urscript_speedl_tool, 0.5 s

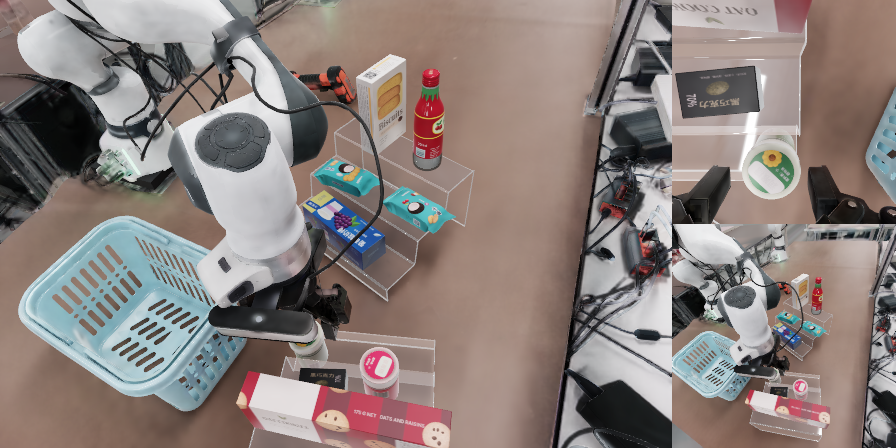R -123 613 341, 0 100 0, -99 0 17, 64. Camera 734, -9 74 67, 99 12 0

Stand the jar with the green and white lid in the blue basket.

speedl(in_tool([0.000, 0.001, 0.031, 0.00, 0.00, 0.00]), a=5)
rq_move(0)
